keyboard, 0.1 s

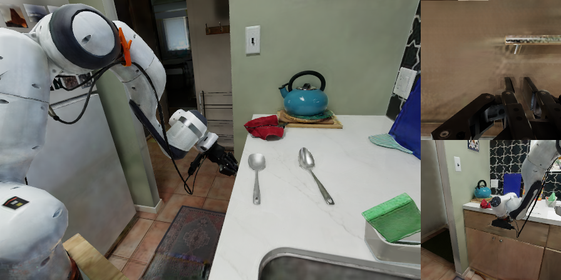R 80 483 683, 68 70 -19, 27 -1 96, 19. Camera 398, -3 43 90, 100 8 0

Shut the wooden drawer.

> x1
